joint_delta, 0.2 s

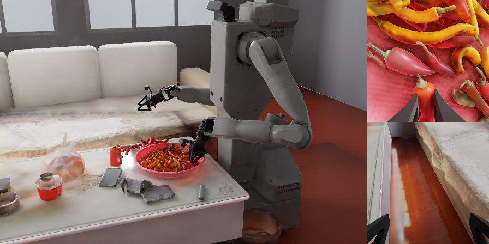R joints 26 -7 -15 125 -16 -36 -8, 458 -390 184, 88 -24 -42, -26 -96 0, 89. L joints -13 42 -37 -124 81 40 -57, 321 118 30, 34 -17 -92, -12 -98 14, 17. Camera 969 1758 886, -32 -88 -34, -94 34 0

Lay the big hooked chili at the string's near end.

R500500500500500500500499 L490505526459522533479495
